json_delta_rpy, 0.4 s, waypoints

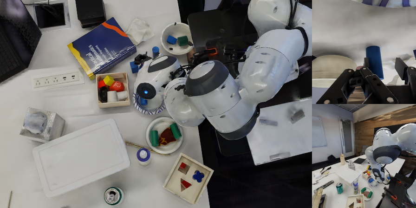R 360 -204 39, -21 -67 -71, 95 -31 2, 51. Camera 472 389 1379, -6 -27 -96, -98 21 0

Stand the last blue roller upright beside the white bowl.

{"arm": {"position": {"x": 19.4, "y": 69.3, "z": 102.7}, "rotation": {"roll": 27.8, "pitch": 6.4, "yaw": 4.9}}}
